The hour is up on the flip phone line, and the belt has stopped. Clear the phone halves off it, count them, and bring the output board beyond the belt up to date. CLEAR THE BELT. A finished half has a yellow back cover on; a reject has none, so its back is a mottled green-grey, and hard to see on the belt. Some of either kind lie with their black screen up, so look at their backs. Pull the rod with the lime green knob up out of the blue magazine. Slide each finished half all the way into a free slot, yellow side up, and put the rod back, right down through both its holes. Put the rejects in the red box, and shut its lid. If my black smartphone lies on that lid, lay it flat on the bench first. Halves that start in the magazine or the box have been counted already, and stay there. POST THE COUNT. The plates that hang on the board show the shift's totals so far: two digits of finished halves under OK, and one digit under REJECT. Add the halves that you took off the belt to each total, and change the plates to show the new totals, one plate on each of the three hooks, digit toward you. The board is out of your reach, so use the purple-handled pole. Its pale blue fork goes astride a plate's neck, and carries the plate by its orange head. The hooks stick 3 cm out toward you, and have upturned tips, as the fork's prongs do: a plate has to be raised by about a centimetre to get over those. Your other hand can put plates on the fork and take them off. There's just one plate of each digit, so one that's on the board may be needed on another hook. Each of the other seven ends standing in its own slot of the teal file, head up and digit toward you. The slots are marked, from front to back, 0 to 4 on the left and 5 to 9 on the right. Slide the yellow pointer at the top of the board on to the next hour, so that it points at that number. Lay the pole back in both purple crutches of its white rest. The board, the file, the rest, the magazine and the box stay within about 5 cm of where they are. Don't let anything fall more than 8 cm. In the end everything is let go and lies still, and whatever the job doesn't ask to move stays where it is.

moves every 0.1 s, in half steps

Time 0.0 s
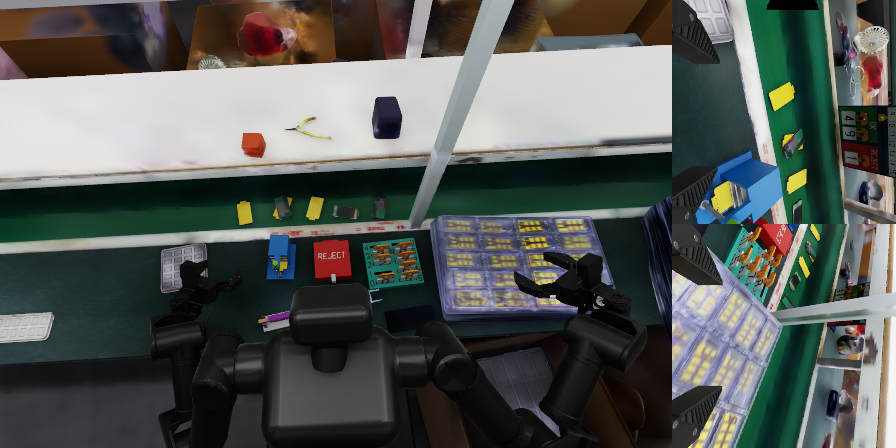C562 R627754355457559569586503552108e605744246 L405790370519560578597499477108e410772243

L520496496509510495460
L538492489518518491460
L563494474527530484460
L586488467536542479460e510468445
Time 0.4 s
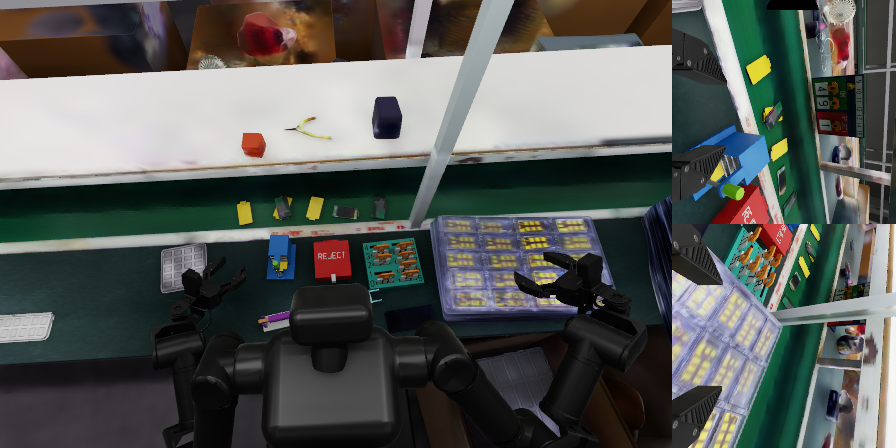C562 R627754355457559569586503552108e605744246 L416786367539542582591497458066e415769236

L593494462538546476473e493474468
L596496461540548477484
L585512478532538479494
L574522497523528484500e484520539
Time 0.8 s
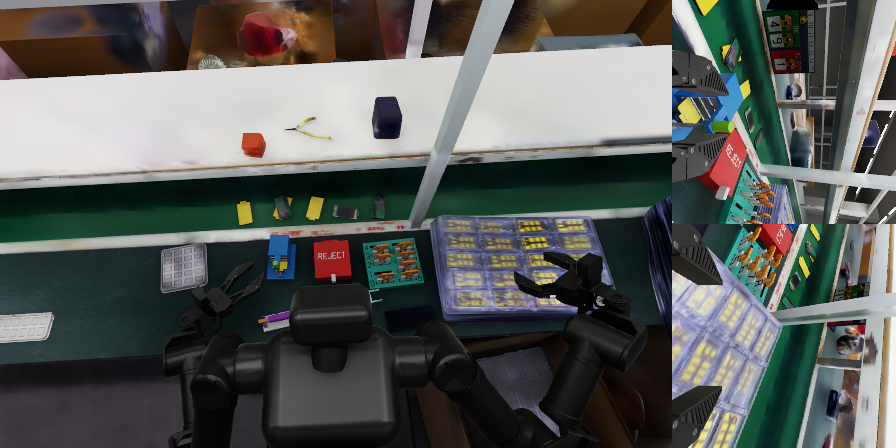C562 R627754355457559569586503552108e605744246 L435785362567512573573500432046e415769235

L549528509512516493500e472510531
L526538515
L513522510
L505506504
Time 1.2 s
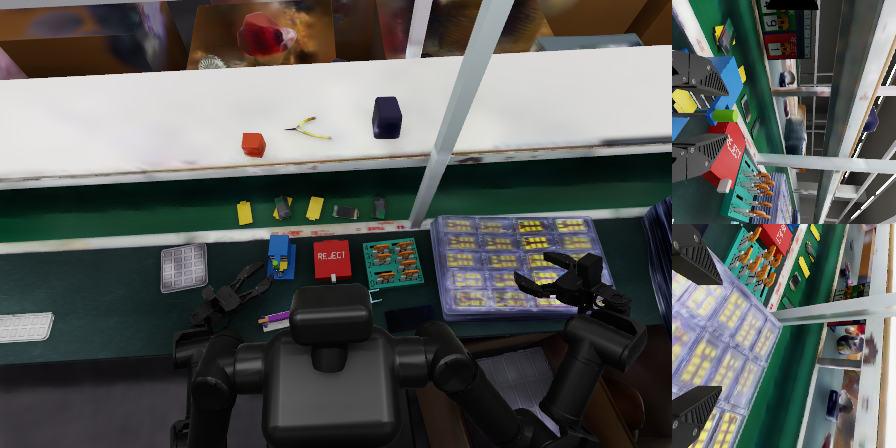C562 R627754355457559569586503552108e605744246 L440790363571509570570501429046e412771239

hold
hold
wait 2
L516500514498500499488
L529502527499500497488
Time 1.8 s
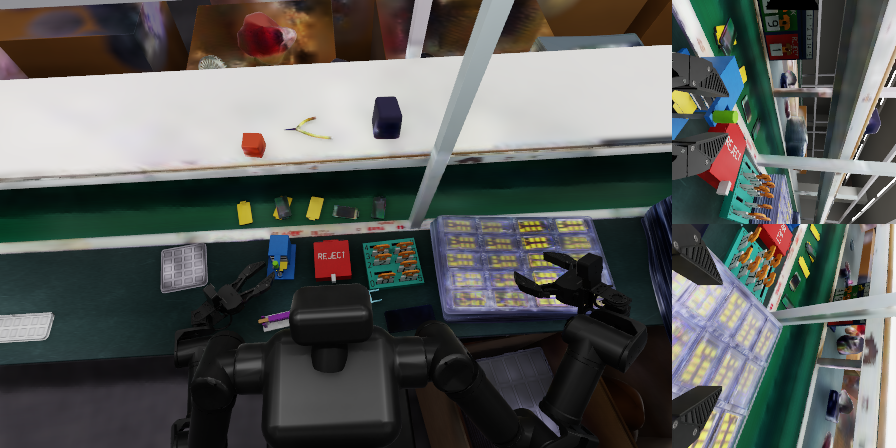C562 R627754355457559569586503552108e605744246 L441790365571509570570500429040e412771240

L537498530501500498491
L533502529e481502517
L520498514e475496510
L509500500
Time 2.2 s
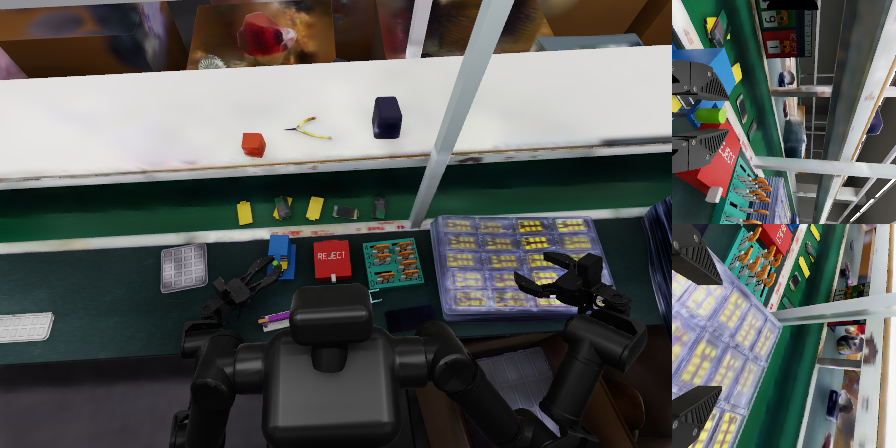C562 R627754355457559569586503552108e605744246 L446790370571509570571500429034e410772243

L501500498500502500466
L500500500500500500466
L500500500500500500477
L501500498500500500484
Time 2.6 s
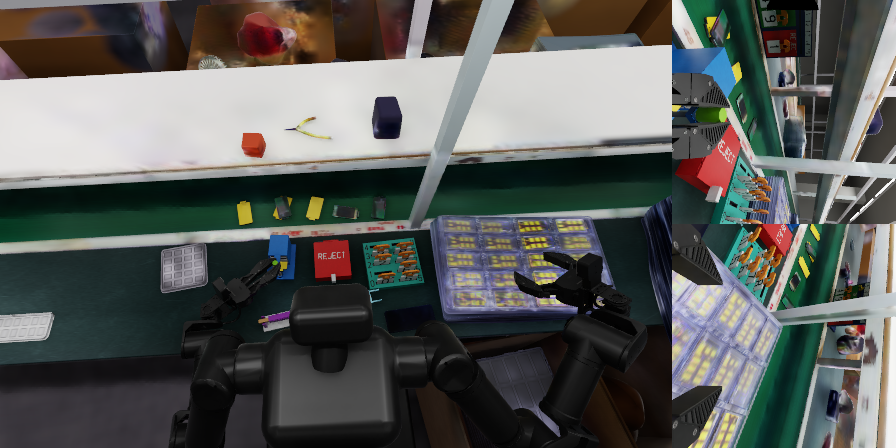C562 R627754355457559569586503552108e605744246 L446790370571509570570500429017e410772243

L501500498500500500484
L500500500500500500484
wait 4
L500476500
L500452500
L500418500
L498402499
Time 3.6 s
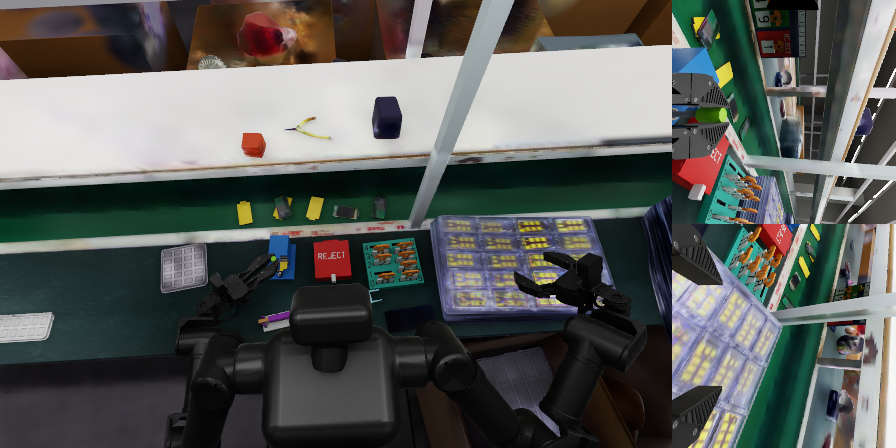C562 R627754355457559569586503552108e605744246 L447779370571509570571499429017e407770242

L498394499
L498396499500502504490
L478458514483504527490e419468531
L459516527467508546490
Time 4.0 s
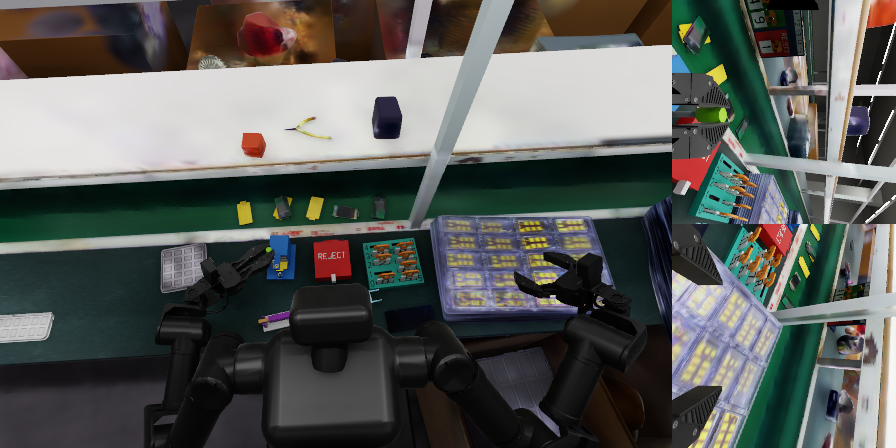C562 R627754355457559569586503552108e605744246 L444768371571525566569499427017e395764246

L450542532462508553490
L449546534464508554490
L451548534464508554490
L450552536462508553490
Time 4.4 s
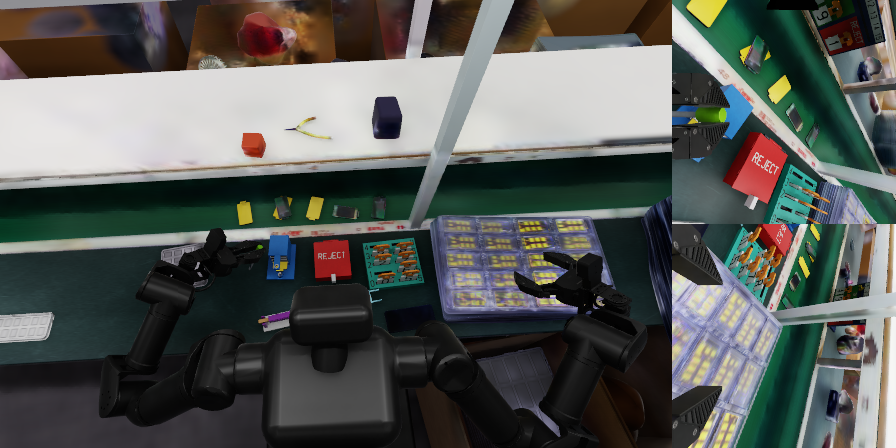C562 R627754355457559569586503552108e605744246 L435778377558563552565503424017e374752266

L450554536460510552490
L447554537459508554490
L443558537458508557490e517442667
L440560538453510562490e541444676
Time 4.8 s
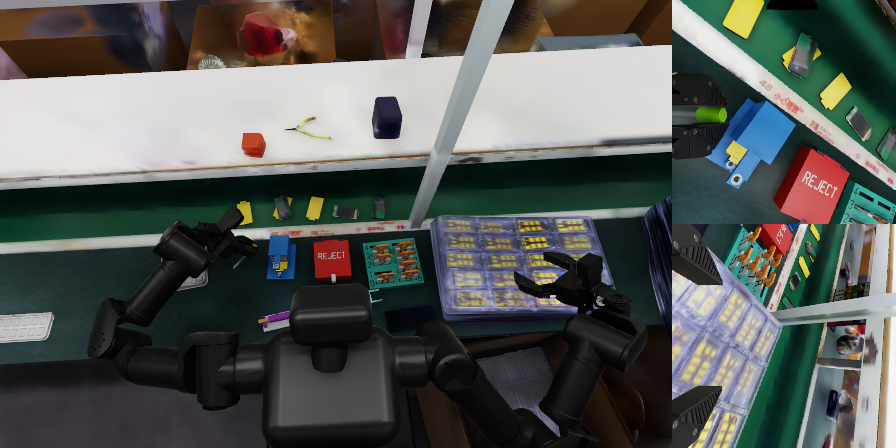C562 R627754355457559569586503552108e605744246 L426790383533591526558502419017e368736297

L443572537456508557490e550450658
L444584535461506555490e556456639
L453590524475504539490e545482587
L473586511488502521490e528510535
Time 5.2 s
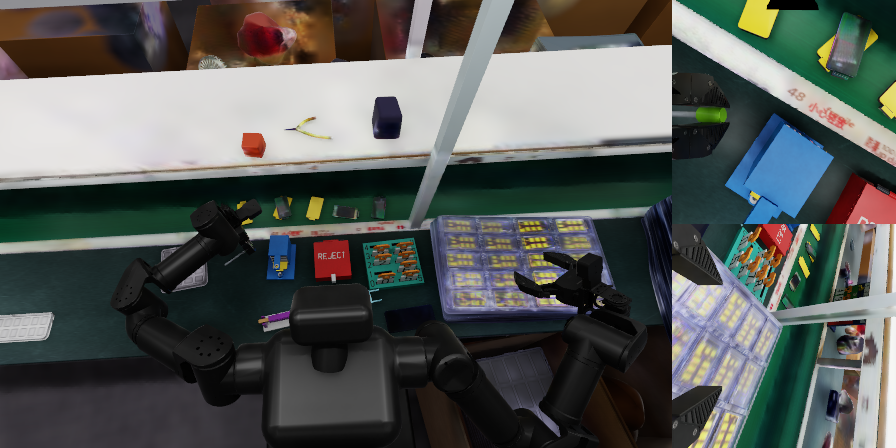C562 R627754355457559569586503552108e605744246 L419806388509599506554500416017e376732316

L489560499496498505490
L497538496
L498524499
L500520500
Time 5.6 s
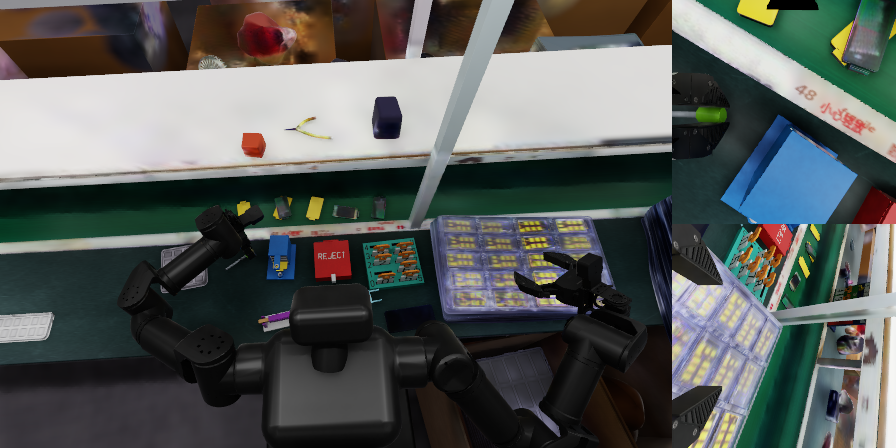C562 R627754355457559569586503552108e605744246 L418814387508600505555500416017e377736316

L501510503500500500522
L499502502500500500522
L499500502500500500518
L499500502500500500507
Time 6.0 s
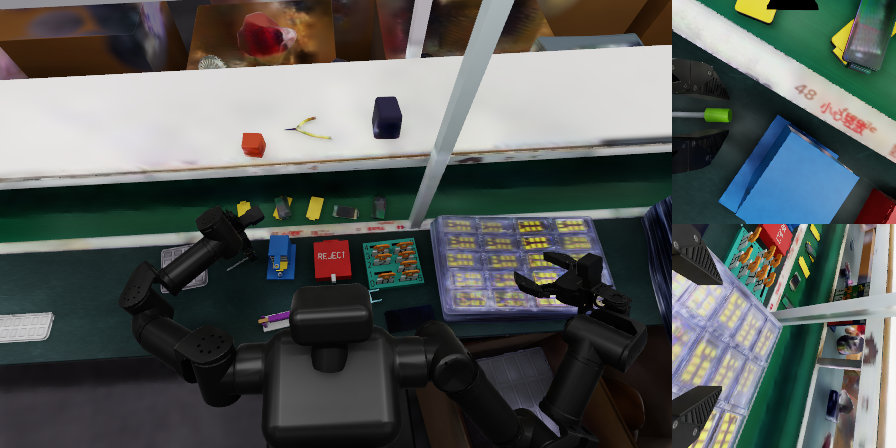C562 R627754355457559569586503552108e605744246 L418815387508600505555500416036e378736316

hold
hold
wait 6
L499476497
L499450497502498501500
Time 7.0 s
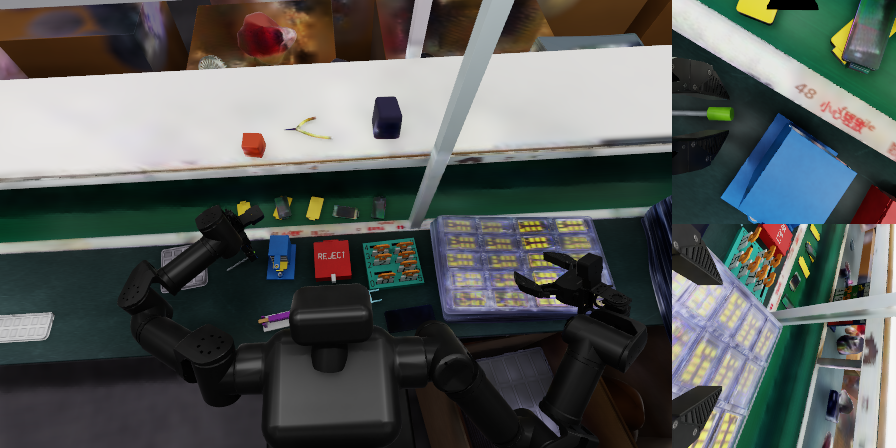C562 R627754355457559569586503552108e605744246 L418812387508600505555500417037e377735316

L496424505512482497500
L494410504521466492500
L491422505530454488539
L486430511538444489539
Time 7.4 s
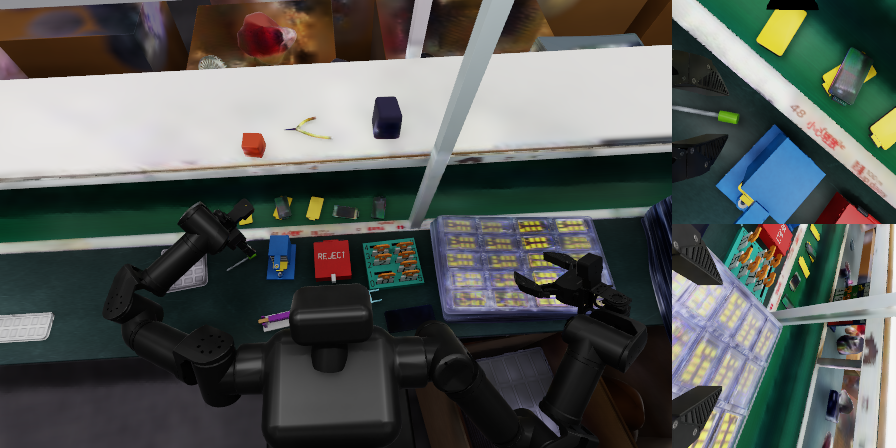C562 R627754355457559569586503552108e605744246 L417800387510598516568505427046e373731313

L483436518544432485529e464506426
L476428528551418482511e457504403
L468432554557406478500e460506397
L456438575557394478500e469514401
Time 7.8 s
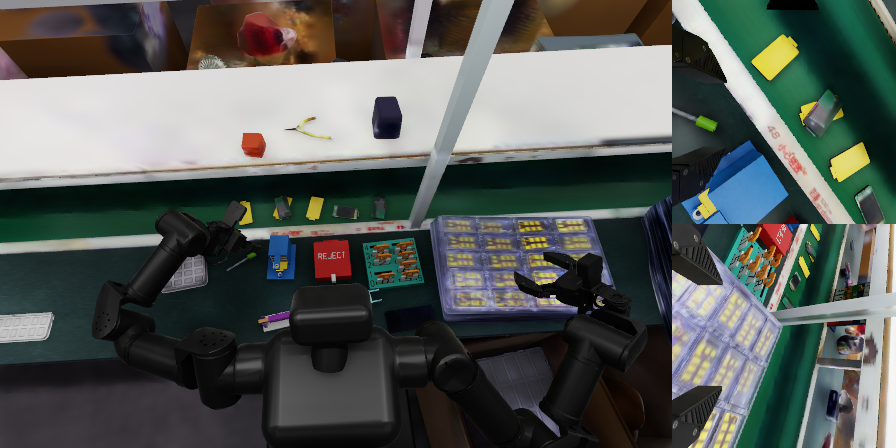C562 R627754355457559569586503552108e605744246 L419795394511589543587512452075e369734303

L444462595553388476500e490540427
L437490607547392476500e518572457
L444534600533412478500e545598493
L477564582519446483500
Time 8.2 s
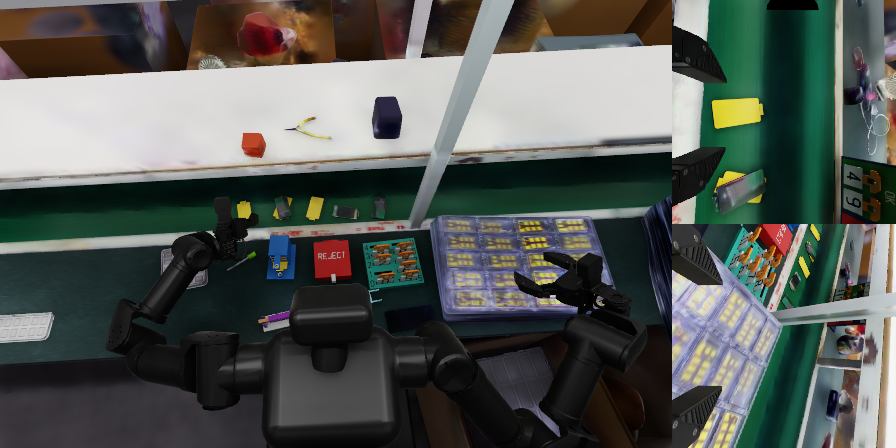C562 R627754355457559569586503552108e605744246 L409794416487572569599503515075e373746298

L486570562502472490500
L492584536486490493500
L488558525487498499500
L494538517492500498500
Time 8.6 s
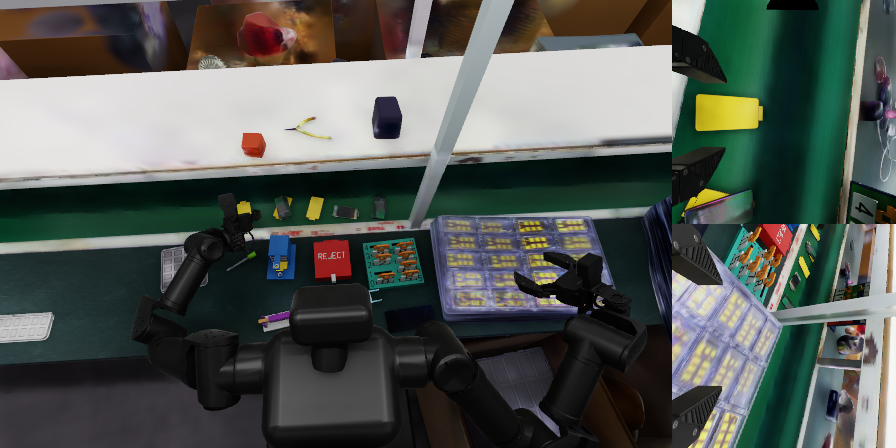C562 R627754355457559569586503552108e605744246 L408807424485576563597500523075e381754304

L497518507
L497506501
hold
hold
L497510507500500500493
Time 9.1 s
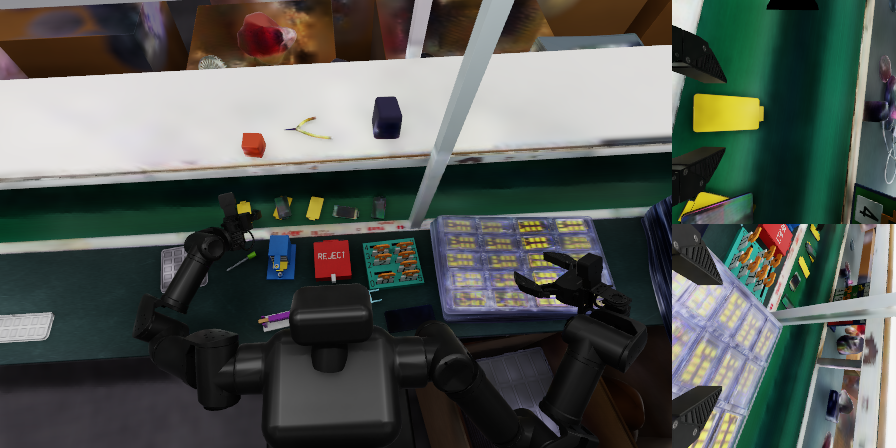C562 R627754355457559569586503552108e605744246 L408809425485576563597500523074e382754306

L493522514500500500493
L493528514500500500494
L494528513
L497526507
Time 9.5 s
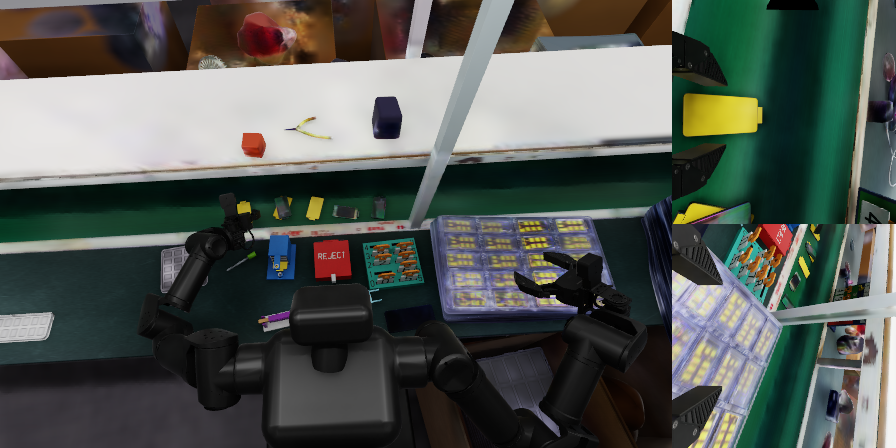C562 R627754355457559569586503552108e605744246 L406814428485576563597500523068e384755307

L499522502
L500512500
L501506498
L501504498500500500462
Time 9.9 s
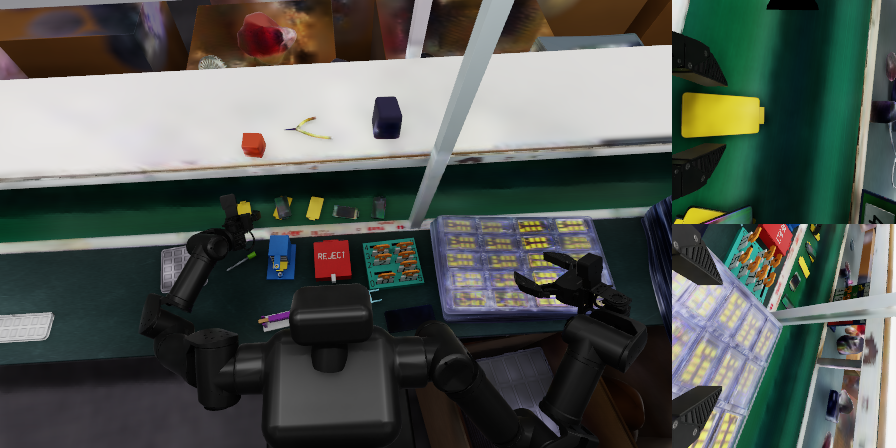C562 R627754355457559569586503552108e605744246 L406816428485576563597500523063e385755308

L501502498500500500462
L501504498498500499471
L501502498498500499481
L501502498500500500481
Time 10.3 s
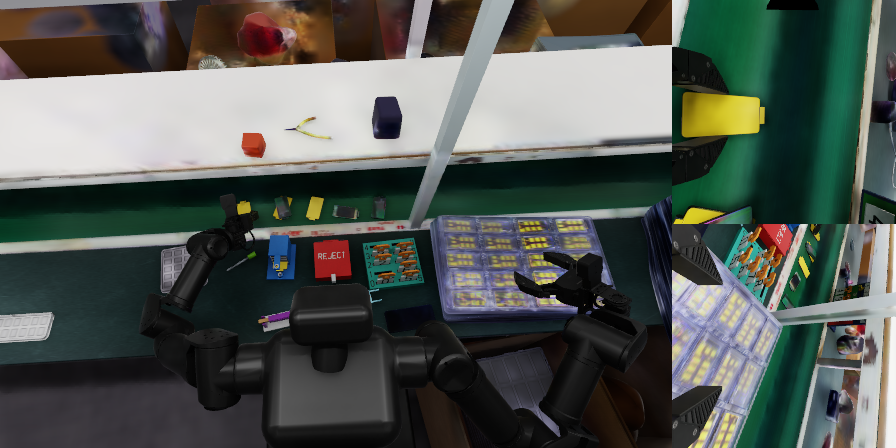C562 R627754355457559569586503552108e605744246 L406816428485576563597500523050e385755308

L501502498500500500481
hold
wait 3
L501478494
L501454489
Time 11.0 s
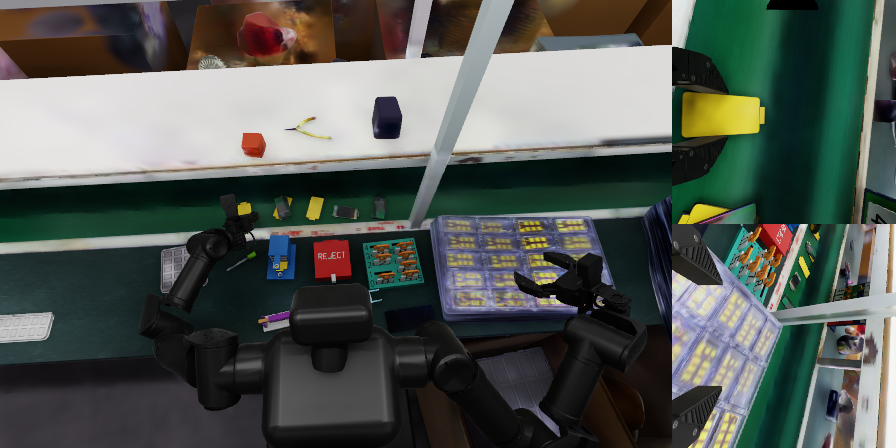C562 R627754355457559569586503552108e605744246 L407815426486577562597500523050e384755306

L503412479512500503490
L508384468520500505490
L534390447518502504490
L550402435514504502490e478498452
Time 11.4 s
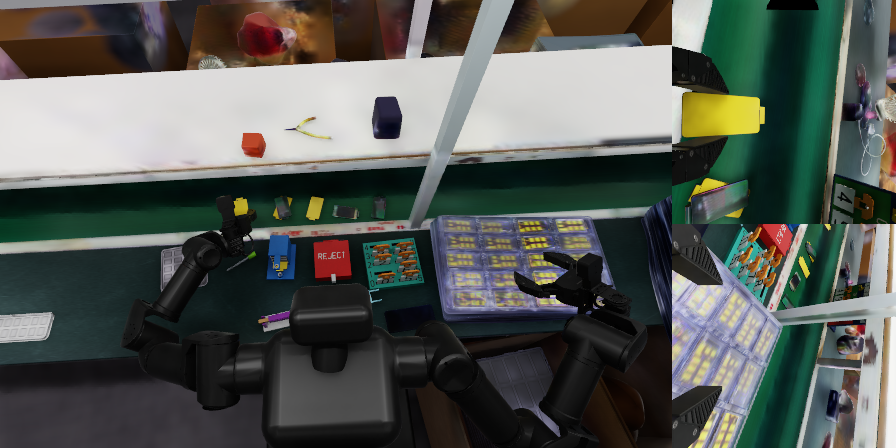C562 R627754355457559569586503552108e605744246 L409797419483571568597501524050e377751299

L571420427506506501490e491506463
L578432424502506501490
L585434423502508501490
L585436423501508498490
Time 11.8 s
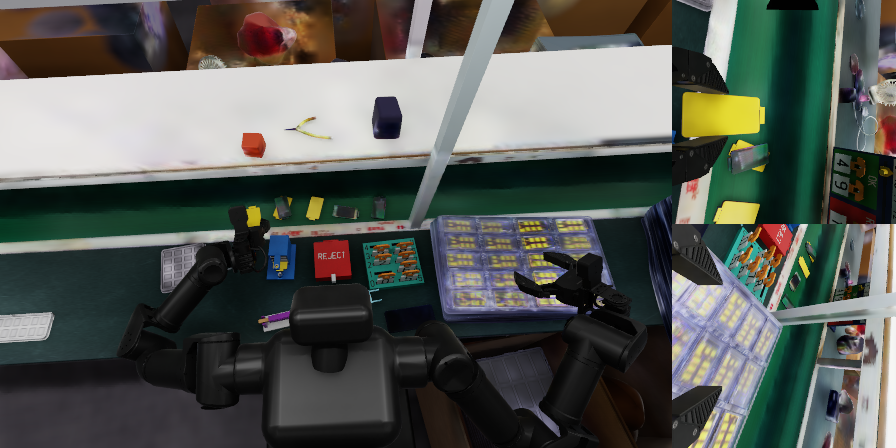C562 R627754355457559569586503552108e605744246 L425784402485571569598502519050e376753294

L584436424501506498490
L584436424501506498490
L588440420499508497490
L587446417500510500490e431316581
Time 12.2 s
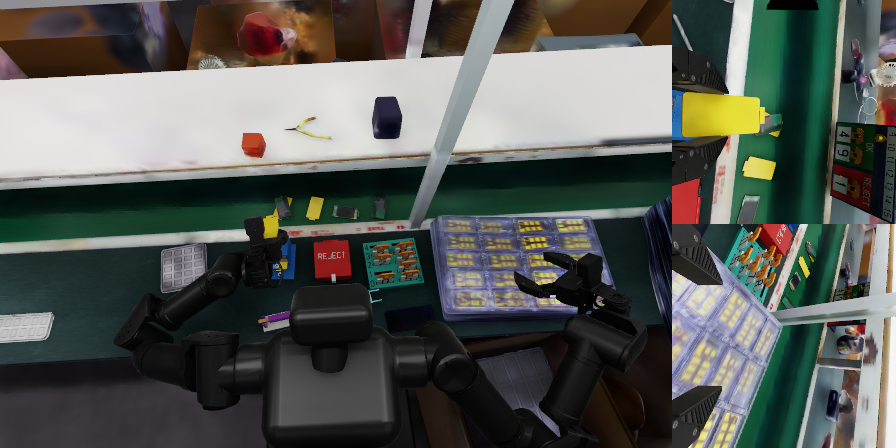C562 R627754355457559569586503552108e605744246 L444771386491572569599499514050e375746300

L569486400496510503490e450324574
L563524375492510503490e474350565
L539574370490510502490e485416528
L519614370488512503490e486472491
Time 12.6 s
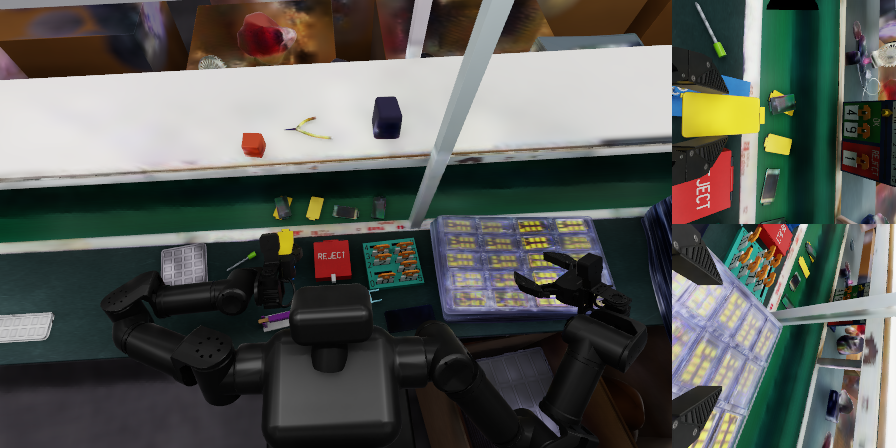C562 R627754355457559569586503552108e605744246 L455776371496572569600500506050e370730309

L509626387486512502490e488508470
L505606423487510500490
L499576469494504499490
L493568486
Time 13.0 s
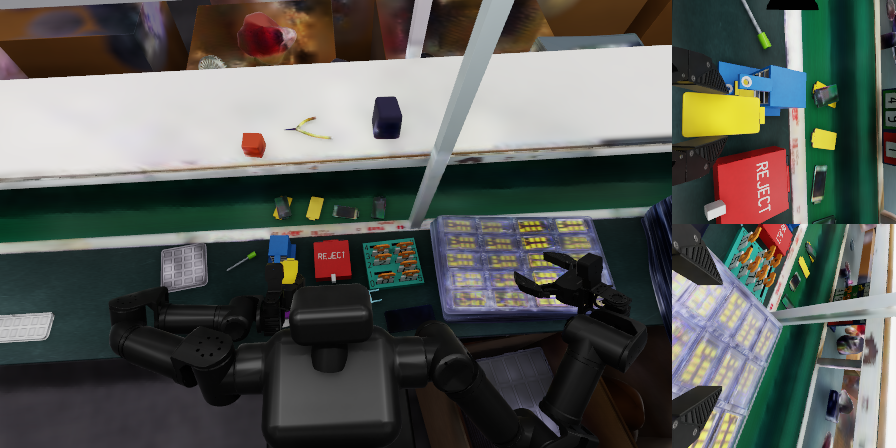C562 R627754355457559569586503552108e605744246 L456795358499576565600501500050e369733304

L490558498
L487558500
L465538504
L446522503
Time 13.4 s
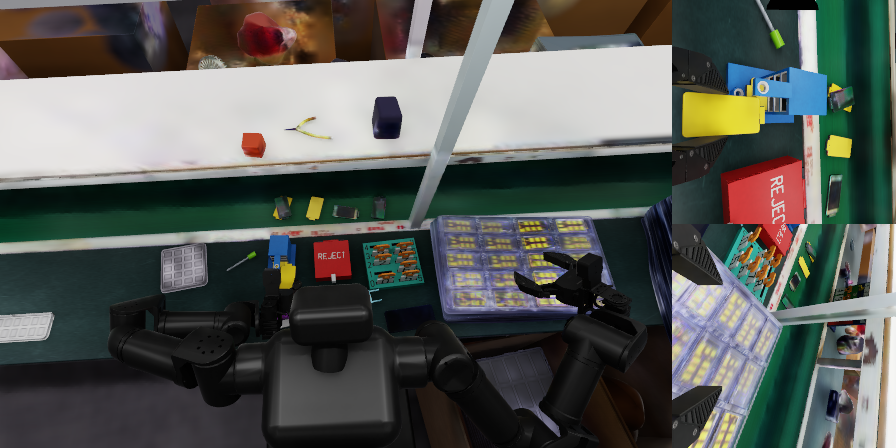C562 R627754355457559569586503552108e605744246 L451805358500577564600500500050e368733300

L448508507
L459504507
L480498506
L493496506
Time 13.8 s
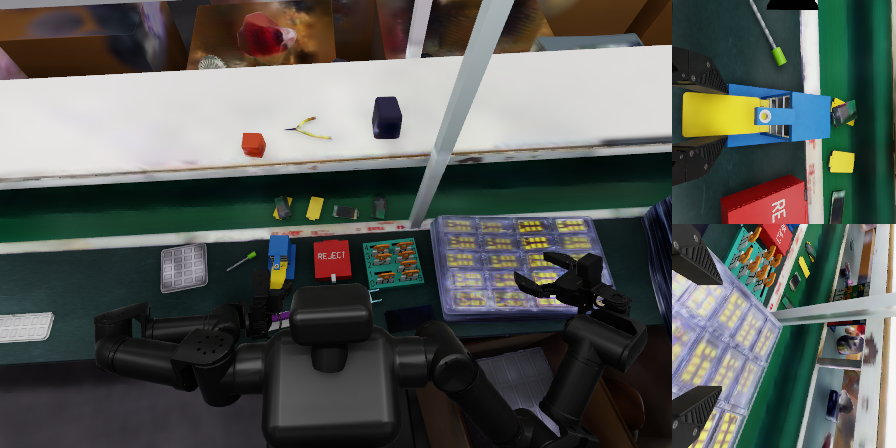C562 R627754355457559569586503552108e605744246 L445807358499577564600501500050e364729294

L502494505
L502494505
L502496505e500502491
L500496504e500502491
L499496502
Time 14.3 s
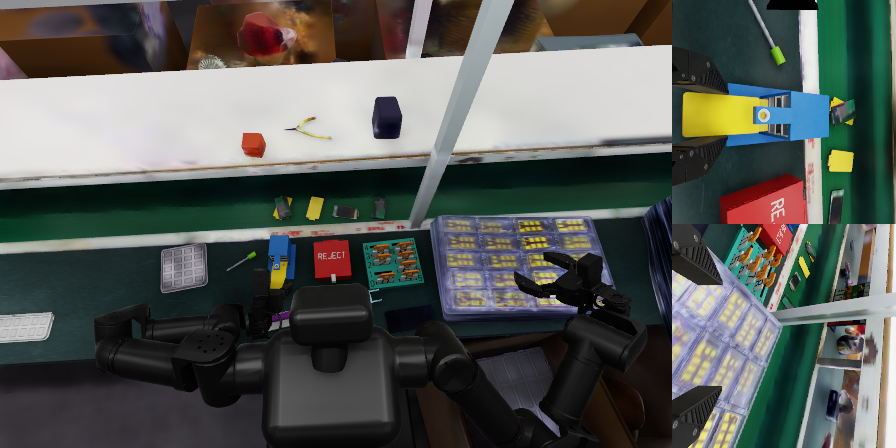C562 R627754355457559569586503552108e605744246 L445807359499577564600501500050e364730293

hold
hold
hold
hold
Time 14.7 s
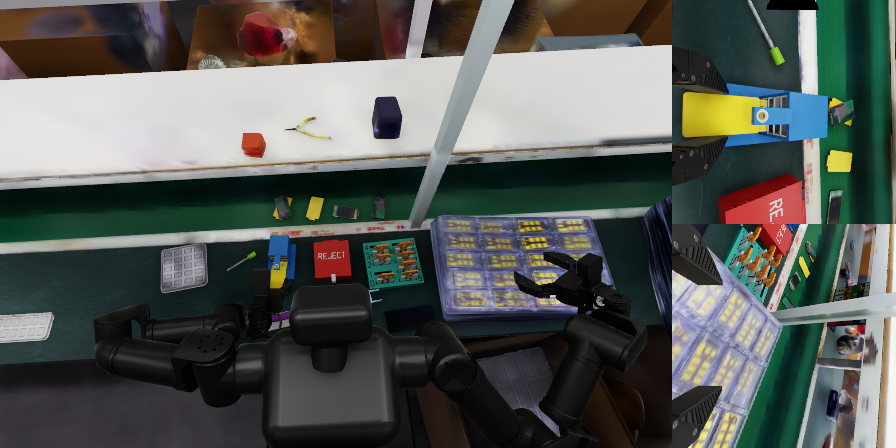C562 R627754355457559569586503552108e605744246 L445806359499577564600501500050e364729293

hold
hold
L500498504
L498496510498502499490
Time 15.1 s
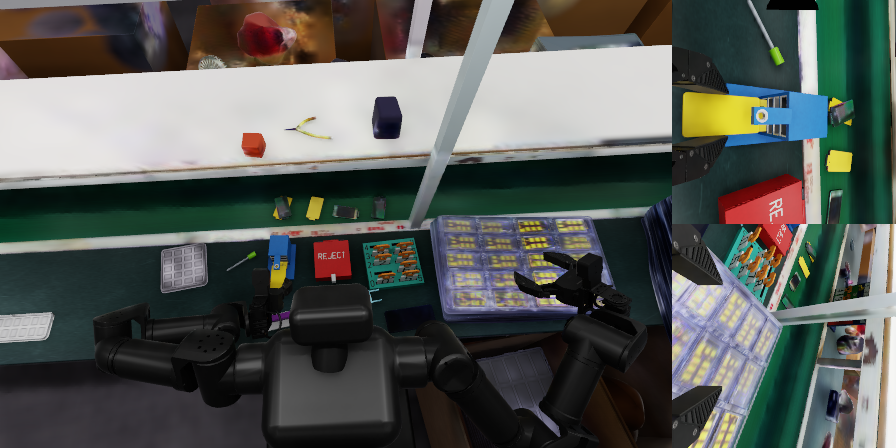C562 R627754355457559569586503552108e605744246 L445806359500577564600500500050e364729293

L498496510
L498496514
L500500513
L500498513
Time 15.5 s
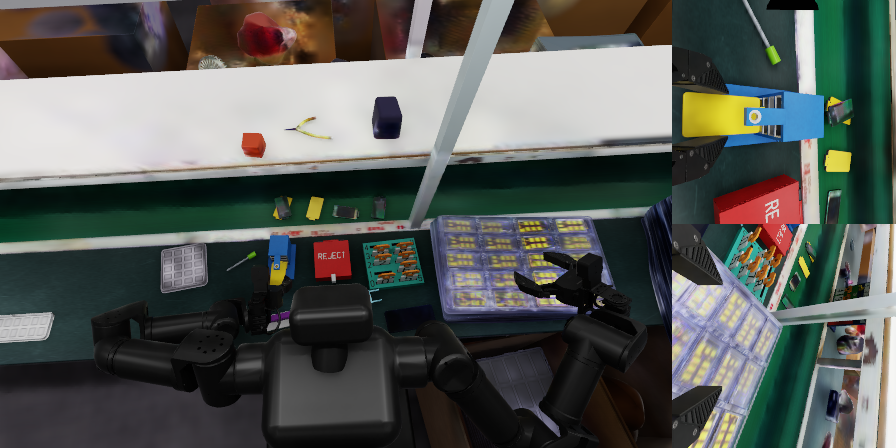C562 R627754355457559569586503552108e605744246 L444806361500577563600500500050e364729293

L500498513
L501500516
L501500516
L500500515
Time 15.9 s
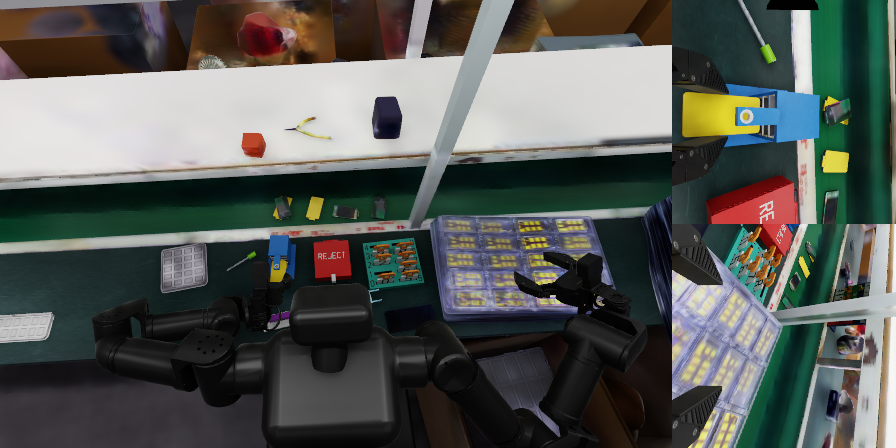C562 R627754355457559569586503552108e605744246 L444806364500577563600500499050e365729295

L500500515
L501500516
L501500516
L501500516
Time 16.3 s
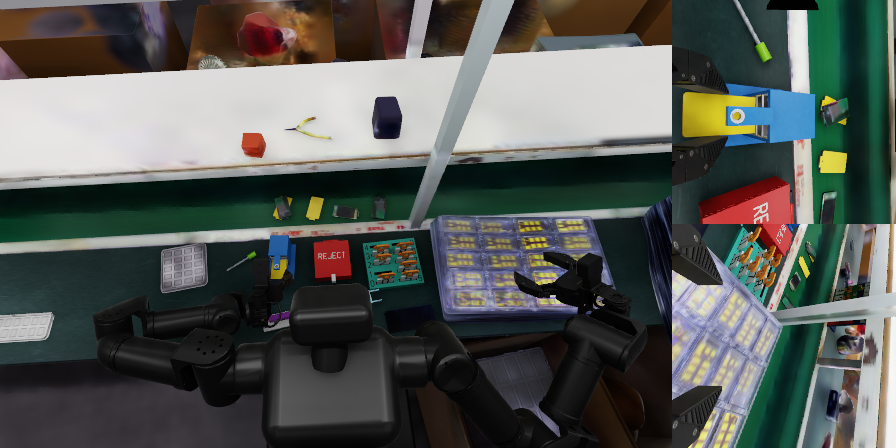C562 R627754355457559569586503552108e605744246 L445806366500577563600500499050e365729296

L500500515
L500500515
L501500516
L501500516
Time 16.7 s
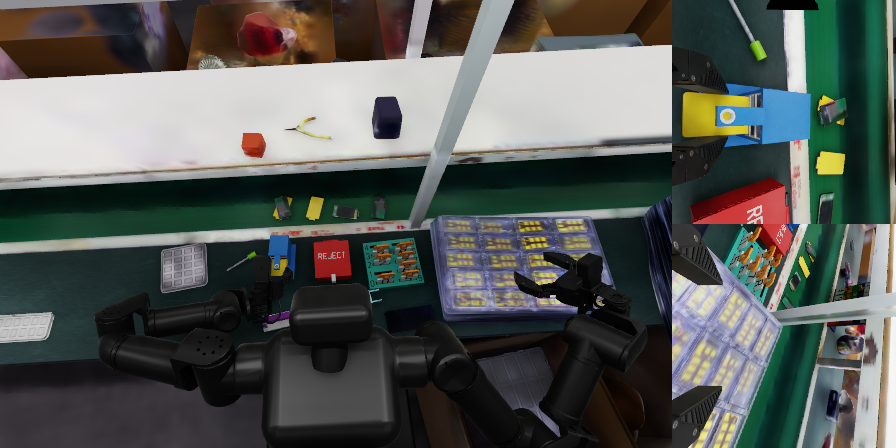C562 R627754355457559569586503552108e605744246 L445806369500577563600500499050e365729297

L501500516
L500500515
L500500515
L500500515
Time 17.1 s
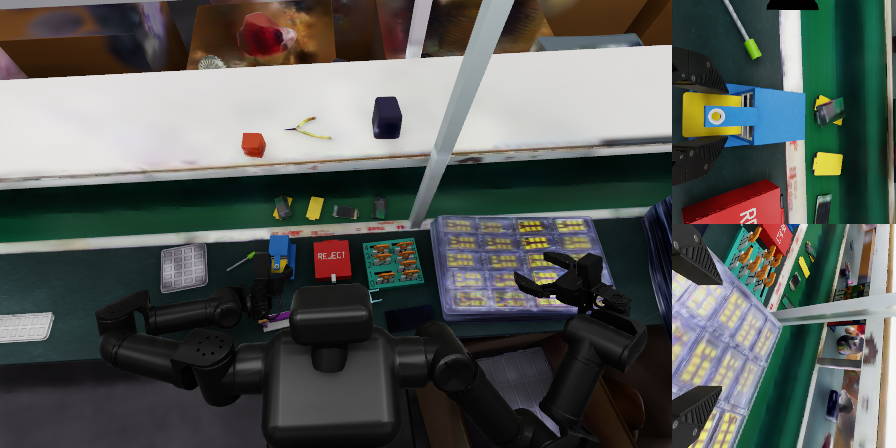C562 R627754355457559569586503552108e605744246 L444806371500577564600500499050e366729299

L501500516
L501500516
L500500515
L500500515
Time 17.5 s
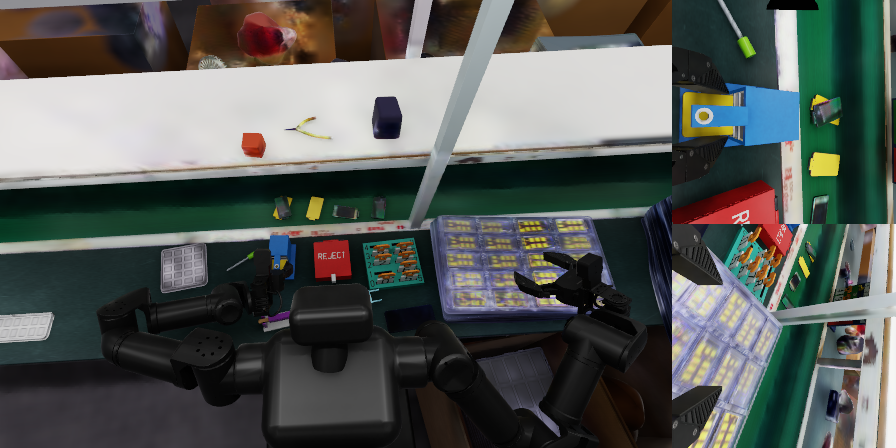C562 R627754355457559569586503552108e605744246 L445806374500577564600500499050e366729300

L499500511
L500500504
hold
hold
hold
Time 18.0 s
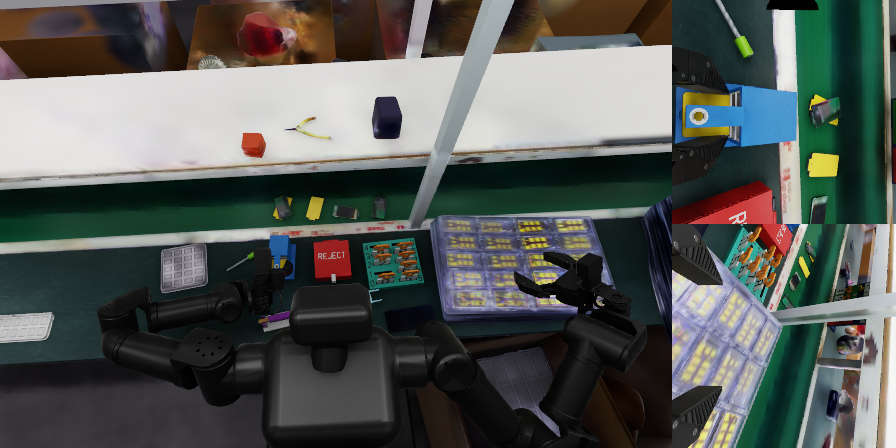C562 R627754355457559569586503552108e605744246 L445806375500577564600500499050e367729300

L501500503500500500514
L501500503500500500512
L500500500500500500509
hold
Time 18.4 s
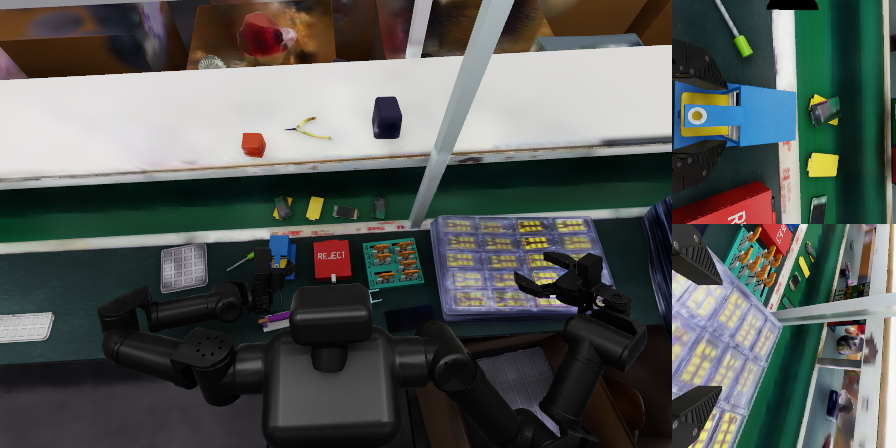C562 R627754355457559569586503552108e605744246 L445806375500577564600500499060e367730300

hold
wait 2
L499502478
L501504456
L502512435
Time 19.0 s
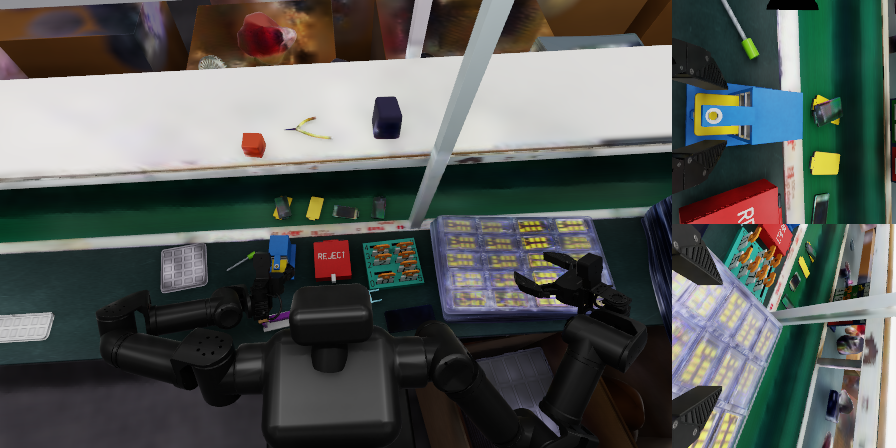C562 R627754355457559569586503552108e605744246 L445806370500576565600500499060e366730298

L500512429
L499522445
L501530465
L499520484497498501471
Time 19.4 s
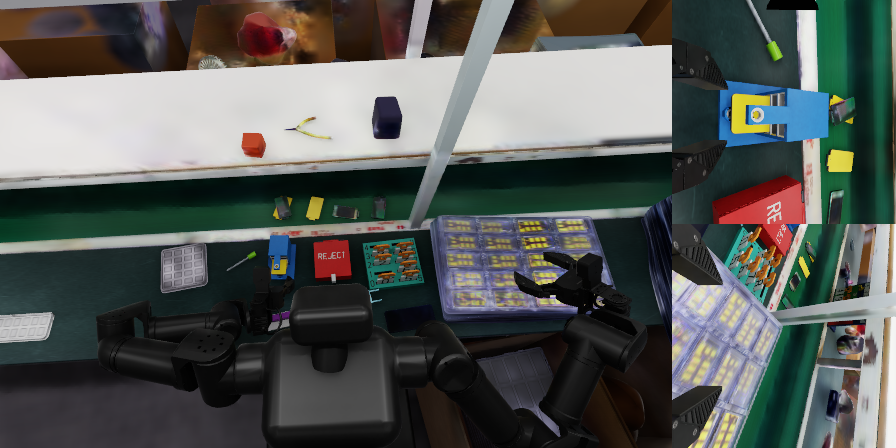C562 R627754355457559569586503552108e605744246 L445810362500577564600500499057e365731294

L497510492497498501471
L499502497500500500478
L499502497500500500492
L499504497
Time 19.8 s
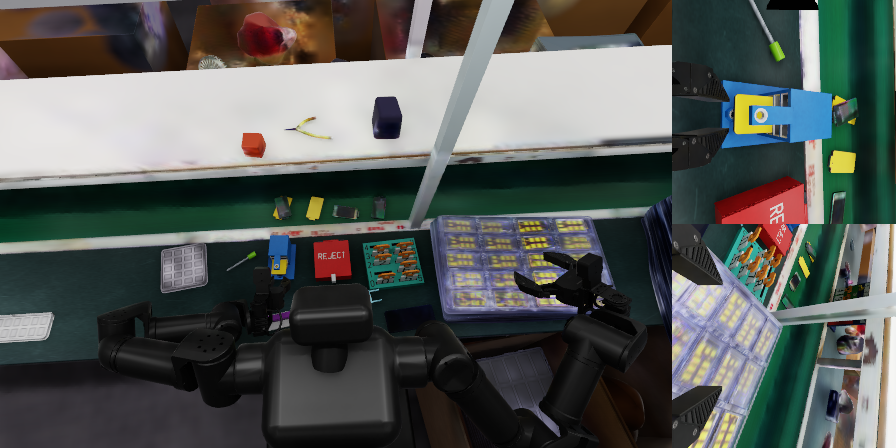C562 R627754355457559569586503552108e605744246 L445810361500577564600500500032e365731294

hold
hold
hold
L499500506
L500500515
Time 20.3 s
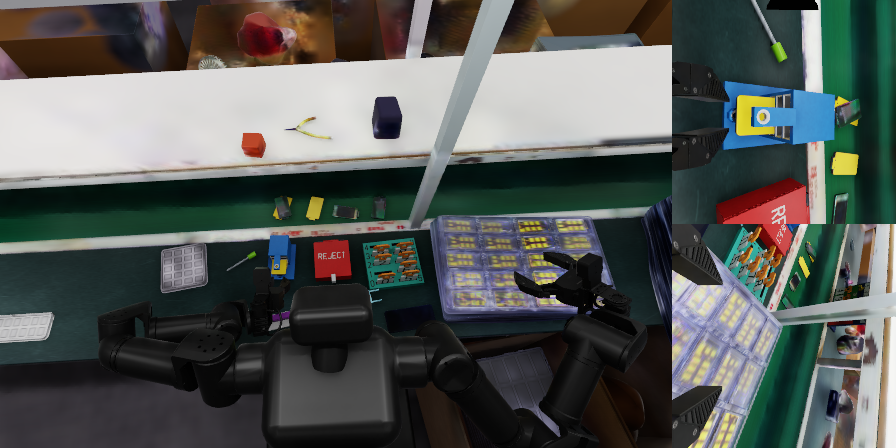C562 R627754355457559569586503552108e605744246 L444811361500578563600500500031e365731295

L501496521
L501494522
L501496522
L500496524
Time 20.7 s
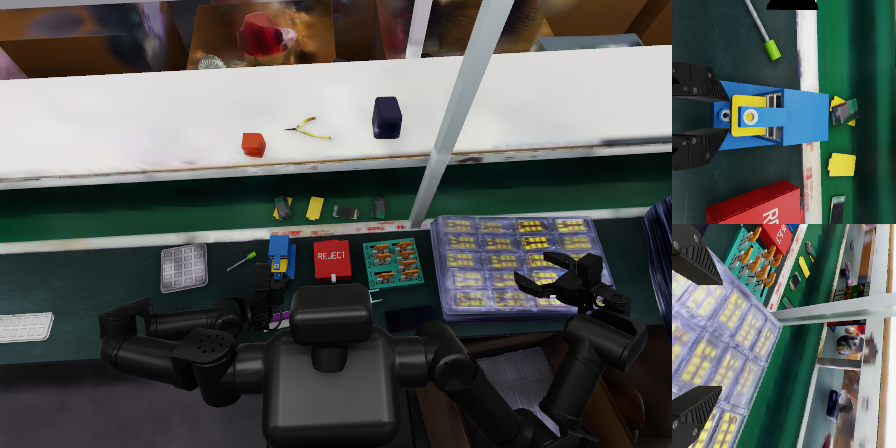C562 R627754355457559569586503552108e605744246 L444811364500578563600500500031e366731296

L501494521
L502494519
L501496512
L501496507
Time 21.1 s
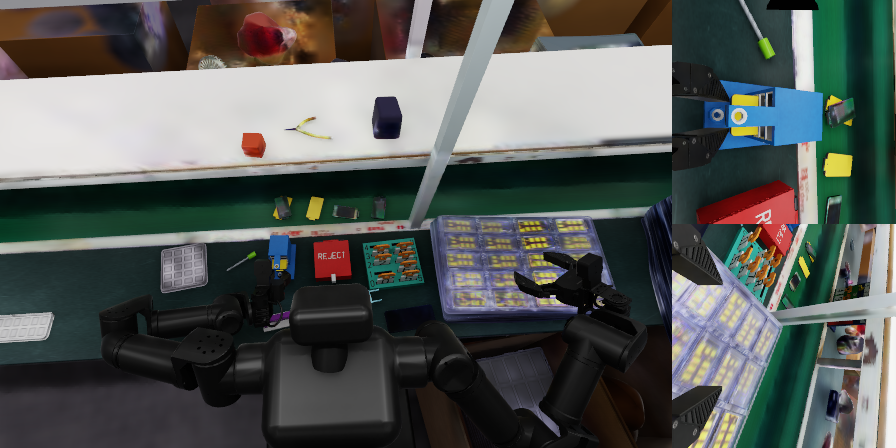C562 R627754355457559569586503552108e605744246 L445811367500577563600500500031e366731297

L500496504
L500496504
L500498504
L500498504
L500498504
L500498504
L501498503
L500490482
L500484462
L502458453
